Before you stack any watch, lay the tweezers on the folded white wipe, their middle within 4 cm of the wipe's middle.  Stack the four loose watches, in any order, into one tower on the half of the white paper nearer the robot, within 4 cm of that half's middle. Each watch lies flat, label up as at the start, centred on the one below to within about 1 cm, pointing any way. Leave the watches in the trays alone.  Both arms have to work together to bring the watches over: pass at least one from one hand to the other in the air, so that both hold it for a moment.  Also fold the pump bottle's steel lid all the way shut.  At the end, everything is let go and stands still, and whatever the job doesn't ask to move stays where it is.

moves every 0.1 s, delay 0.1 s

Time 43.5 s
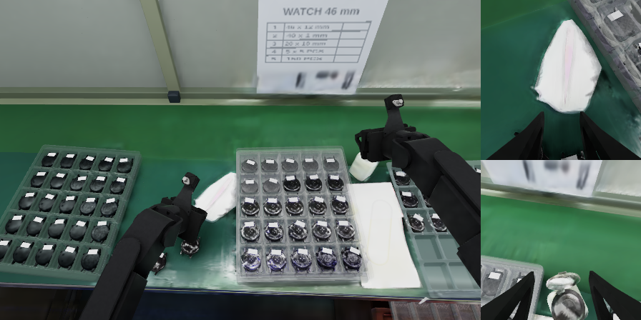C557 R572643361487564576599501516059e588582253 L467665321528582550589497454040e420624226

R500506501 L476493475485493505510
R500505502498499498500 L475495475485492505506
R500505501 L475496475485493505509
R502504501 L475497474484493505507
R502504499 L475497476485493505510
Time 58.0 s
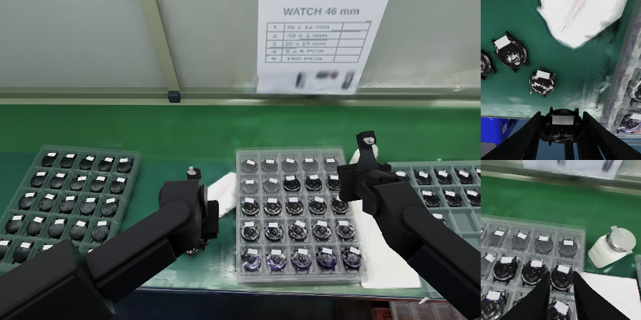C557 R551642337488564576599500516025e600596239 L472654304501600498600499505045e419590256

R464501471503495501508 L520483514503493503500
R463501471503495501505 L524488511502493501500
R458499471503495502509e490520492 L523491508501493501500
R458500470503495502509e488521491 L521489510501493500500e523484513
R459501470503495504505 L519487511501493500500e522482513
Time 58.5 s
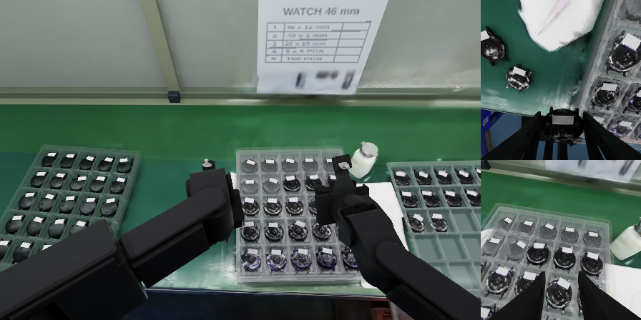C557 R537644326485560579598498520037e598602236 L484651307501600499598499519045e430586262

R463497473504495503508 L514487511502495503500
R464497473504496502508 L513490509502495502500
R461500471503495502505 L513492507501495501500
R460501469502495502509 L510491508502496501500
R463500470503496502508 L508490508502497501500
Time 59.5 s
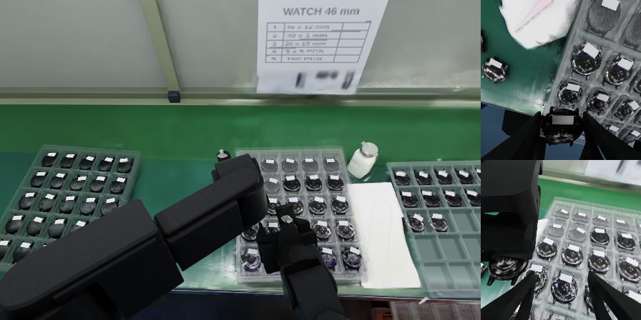C557 R510645307478551583596498526058e585614233 L494647310501600500595499531045e442581266

R479496485502497502500 L499495502
R485498487 L500495502
R485498486501497502500 L501496502
R483499485500496502500 L501497501
R486499487500497501500 L501498500
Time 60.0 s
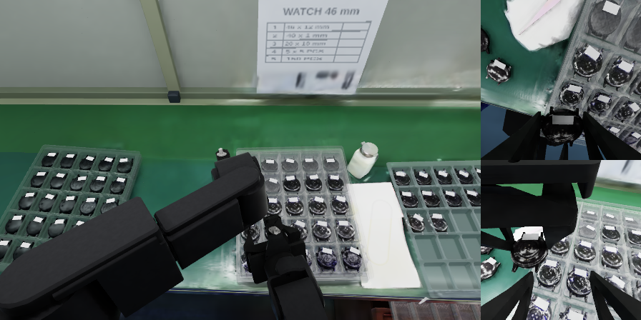C557 R504646303477550583596499527061e581617232 L493646311500600501595500532045e442580266

R490496492
R490496491
R489496491502498502500
R492497492
R495499493
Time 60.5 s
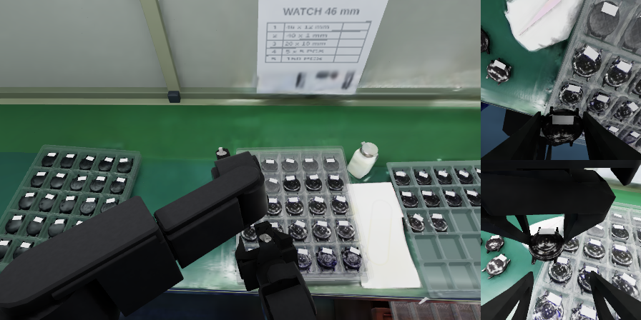C557 R501646301476549584596499529061e579618232 L493646311500600501595500532045e442579266

R497497495
R497497496
R497496496
R497497496
R498498496
R499500498
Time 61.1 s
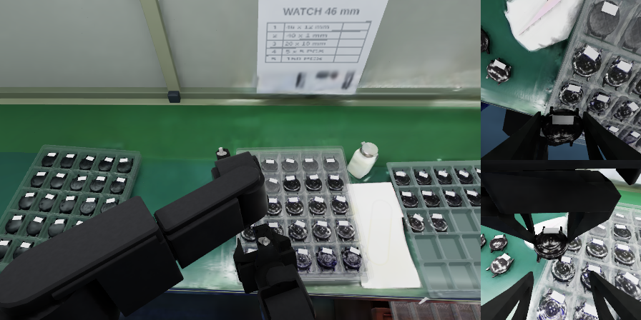C557 R500645300475549584596500529061e579618232 L493646311500600501595500532045e442579266

hold
hold
hold
R496499506
R492498511
R491498515
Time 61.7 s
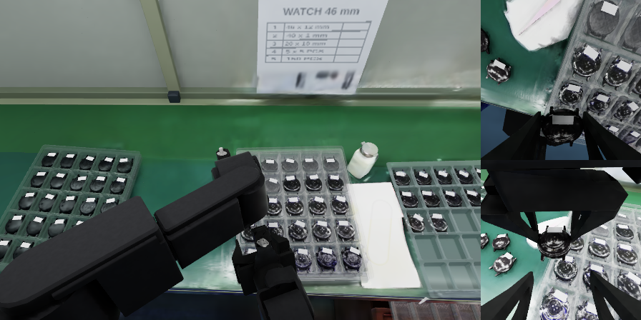C557 R498645299473549583595500531061e579619232 L493646311500600501595500532045e442579266

R496499514
R500500514
R500500513
R498499514
R498497515
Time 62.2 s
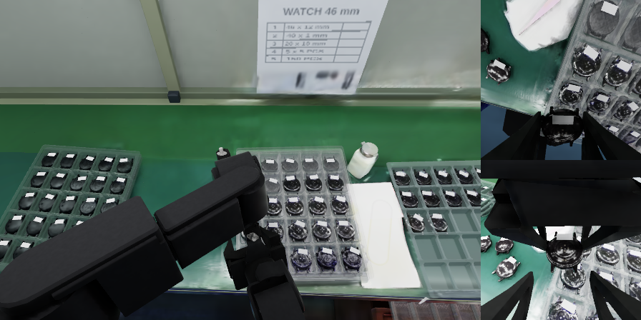C557 R495646302473549583595500532061e575618234 L493646311500600501595500532045e442579266

R499498515
R500499514
R501499512
R502499509
R503499508
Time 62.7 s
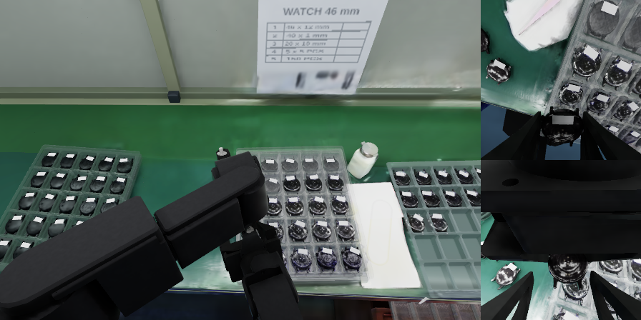C557 R493645305473549583595500531061e573618235 L493646311500600501595500532045e442579266

R503499507499502500495
R503499507499502500495
R502498507
R502499506
R501501503
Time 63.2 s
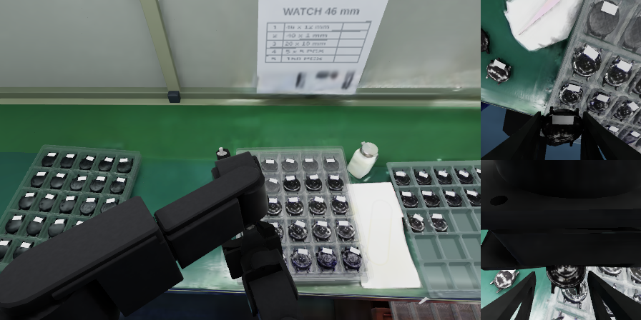C557 R494645306473549583595500530056e573617236 L493646311500600501595500532045e442579266

hold
R500500500500500500495
R500500500500500500495
R500499500500500500490
R500500500500500500490
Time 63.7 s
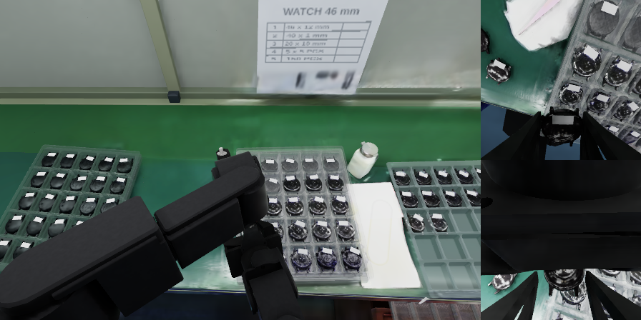C557 R494645307474549583595500530049e573617236 L493646311500600501595500532045e442579266

R500499500501500500490
R499499500500500500490
R499500499500500500495
R499499500501500500495
R499500499500499500495
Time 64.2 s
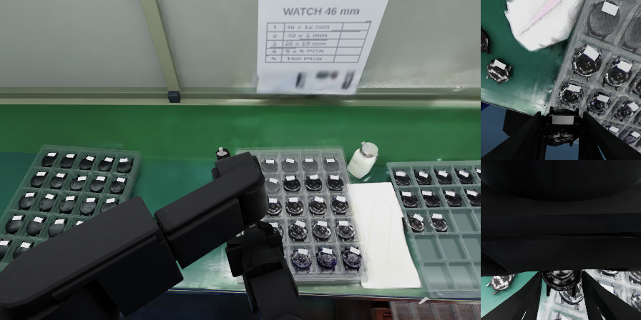C557 R494645307475549583596500529043e573617236 L493646311500600501595500532045e442579266

R499500499500499500505
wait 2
L500500500500500500516
L500500500500500500516
L500500500500500500512
hold
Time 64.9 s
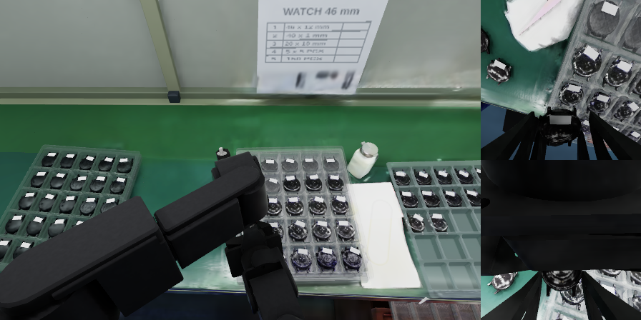C557 R494645307474549583595500530043e573617236 L493646311500600501595500532059e442579266

hold
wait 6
R501500496 L499496502
R502501493 L499492504
R508502486500500500500 L494487507500504500500
R517505482 L489486509500507501500
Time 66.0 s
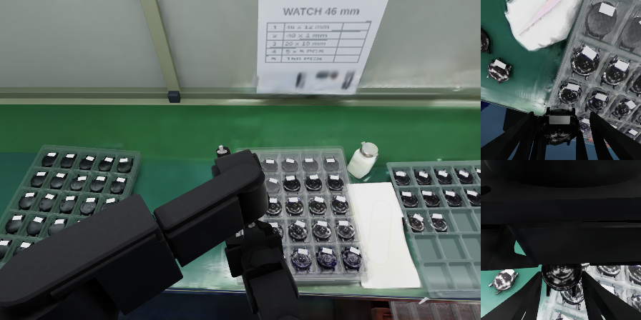C557 R494644306474548584596500529043e574617235 L494644312500600500595500530060e441578266

R529509483499502499500 L480494507501509502500
R535509486499503500500 L473502505501511501500
R526504491 L477507500500509501500
R528503494499502500500 L480507499500508502506e484492499
R531502496499503501500 L484508498500512501506e486491499
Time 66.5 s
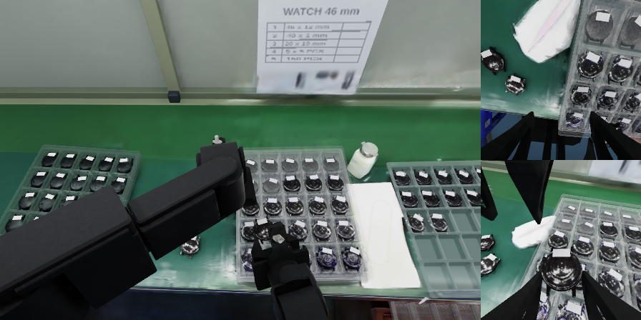C557 R507646301478549585597499526043e584618229 L488642314501600500599499513061e435574267

R535503495499504501500e525503480 L480506500500512502500
R539506495499504500500e526503478 L475506502500510502500
R537504495500503500500 L476507501500511502500
R537503497500504500500 L478506500501511501500
R538502498500504500500 L478506501501511501505
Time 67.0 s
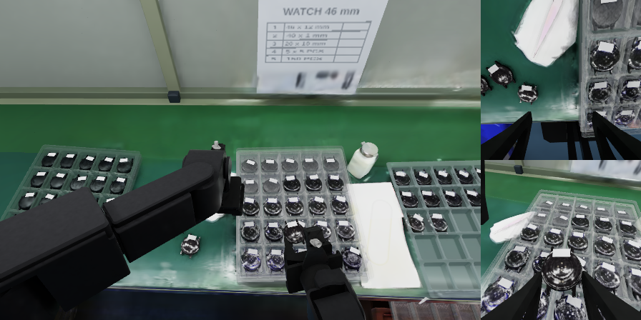C557 R524647300483548586598499521043e595617222 L481646313501600499599499490065e429571266

R536504496499504501500 L477507501501512502505
R537504496499504501500 L477508501501511502500
R538504496499504500500 L476507501501511502500
R539503496499504500500 L474507501501511502500e486492496
R537503496500503500500e521496477 L475508501500510502500e488492497
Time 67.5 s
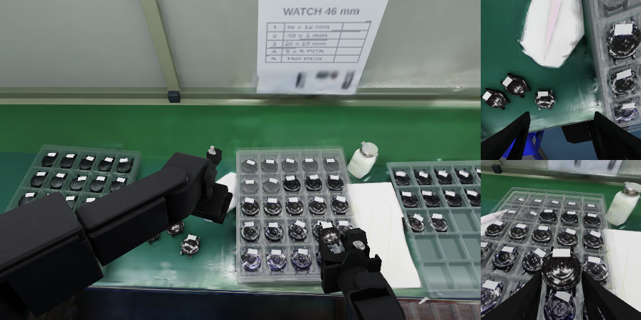C557 R541648299488549587599499514043e606614214 L473649313501600500594499467069e422570264

R538503496500504500500e520496476 L473507501500510502500
R539504496499504500500 L472508502501511501500
R538503496499504500500 L467510503501509502500
R540503498500504500500 L464511504500508503500
R538508496499504500500 L466512503500510503500
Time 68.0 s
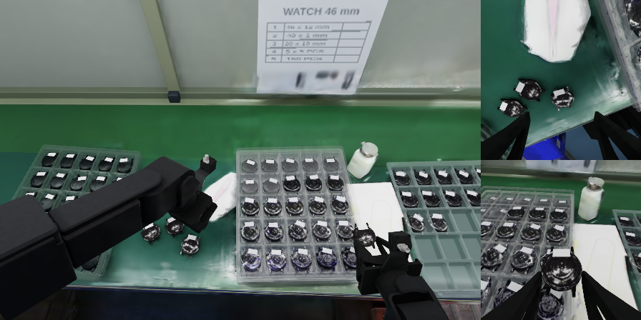C557 R559649298492548587600500509043e615611205 L465652312502600499584498446069e416568262

R536510496499504499500 L469511503501509502500
R536517497499504499500 L465511503501510502500
R537525498499504499500 L460513502500513503500
R531524497497504498500 L466511502500507503500
R524529497497504497500e498507489 L467511503501505503500
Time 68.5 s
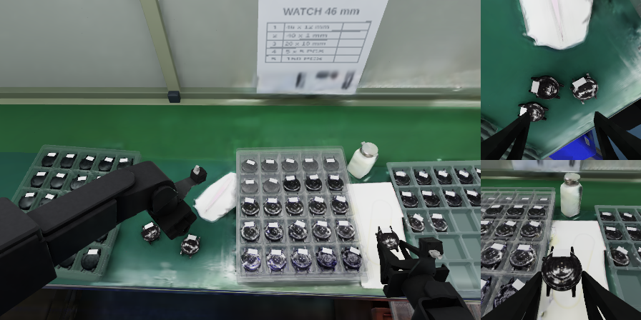C557 R572653297495547588600501506043e619608199 L455657312502600499568498427069e412568261

R516529499e494511491 L470511502501510502500
R515534497498503499500 L469512501500508503500
R509532495497502500500 L469513502500504503500
R507525497 L474514501500504503500
R506521498 L478514501500503503500
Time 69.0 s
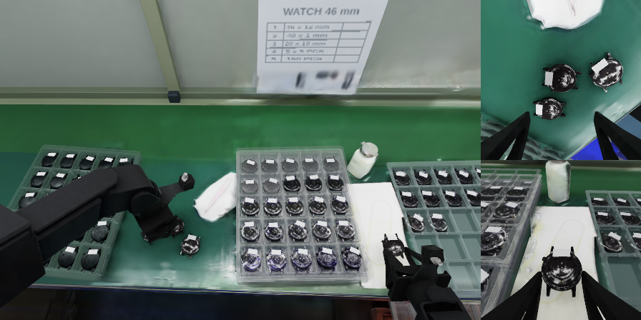C557 R577663297497547588600499504043e618610197 L447660313502600500555499417069e411568260

R504519497 L482512500499502502500
R504517496 L485512499499501502500e500510498
R503516496 L487514498e500511498
R502515495 L494515497499499500500
R502514495 L495513499
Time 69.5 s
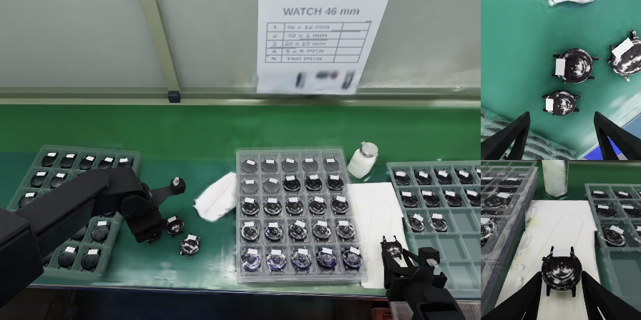C557 R579667297498547588600499503043e617612197 L441664314500600500552500414069e411569260

R501513495 L495512500
R501512495 L498511498
R501510495 L499508498
R501509495 L499506498
R501509495 L499506499
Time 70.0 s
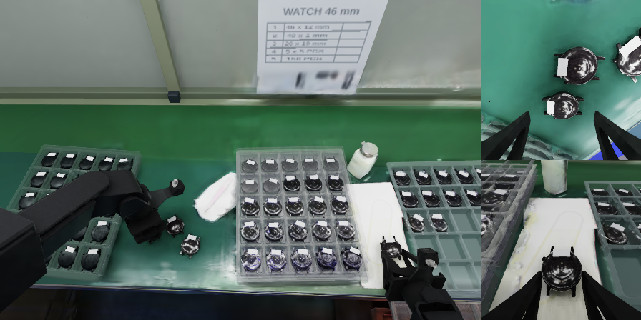C557 R579669297498547588600499503043e616613197 L440665314501600500552500414069e412571260

R501507496 L499506498
R500503499 L499506498
L499505498
L499503499
hold
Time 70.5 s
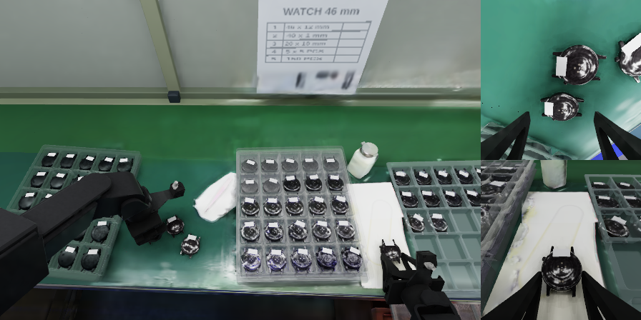C557 R579671296498549587600499502043e616613197 L439667313500600500552500414069e412571260

hold
hold
R500501500 L500503500500502500500
R500502500 L501505500
R500503500 L501510500500502500500
R500504500 L500514499
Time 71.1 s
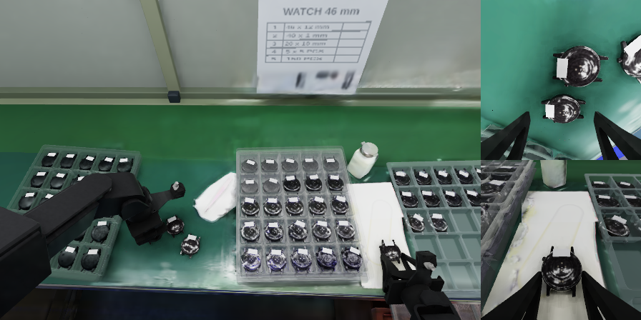C557 R579671296498549587600499502043e616613197 L440668314500600500550500413069e413572260

R500502500500500500514 L499516499
R501501500500500500513 L497515499
R500500500500500500509 L496511499
L496508499
L496504499
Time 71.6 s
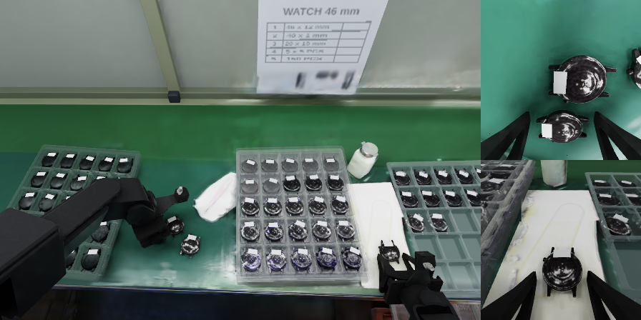C557 R579672296498549587600500503054e615613197 L441674314501600501549500413069e417576261

L497503498
R500497500 L498502498500501501495
R500494500 L498502498500501501495
R498487500 L499501498499501501490
R496480499501498500500 L499501498499500501490
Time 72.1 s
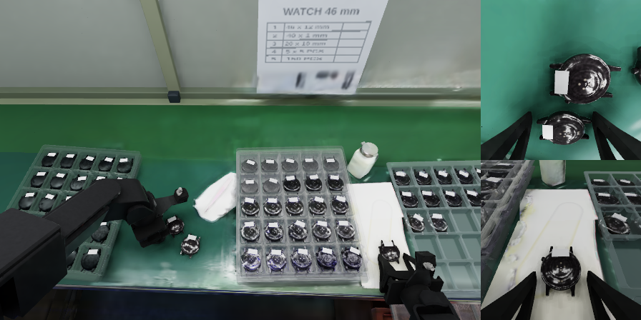C557 R579672296499549587600499502054e616613197 L440674314501600501549500413063e417576261

R493472499502496500500 L499501499500500501490
R495467499502496500500 L499501499500500500490
R489463498502494500500 L499501499500500500490
R482461497502493500500 L498500499500500500490
R476461499503493500500 L498496499500500500495
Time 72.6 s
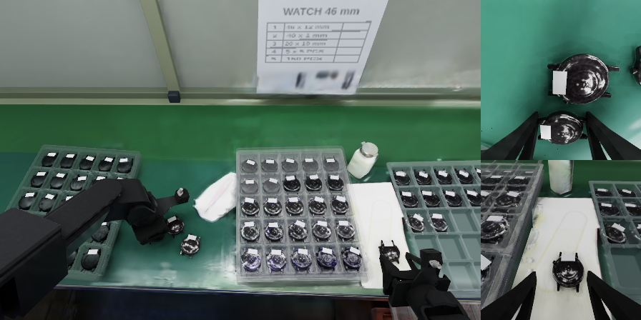C557 R576663294495551586600500506054e619610196 L440674314500600500549500413050e417576261

R471464500504492501500 L498492498500500500495
R464473499503493501500 L502481499500499500495
R464479498502494500500 L502470499500498499505
R458483500502494501505 L510464504501494497500
R452486501502494501505e479518511 L515462507503490498500
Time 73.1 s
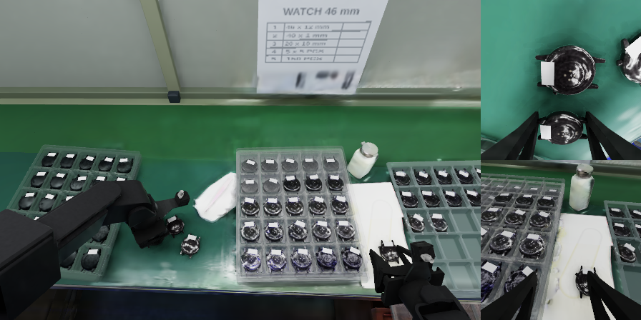C557 R565652294489550586599498514055e619609199 L440671311497600498552500414050e414574260

R465490501502496501500e483515507 L517473506503494497500
R467492500501497503500 L524479502501493496500e492498496
R467491501 L524480504501485498500e495502497
R472490502502497500500 L524483503502489495500
R462490501502495502500 L526490496500491496500
